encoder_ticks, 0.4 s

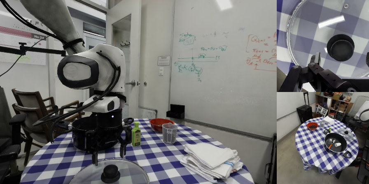R joints 0 20 -16 -135 11 154 65, 485 -159 84, 0 0 -100, 100 0 0, 75. Camera 360 -541 338, 50 86 -10, 87 -50 3
2043,2279,1863,514,2170,3800,2792,75

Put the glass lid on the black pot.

2018,2330,1890,531,2186,3832,2776,74
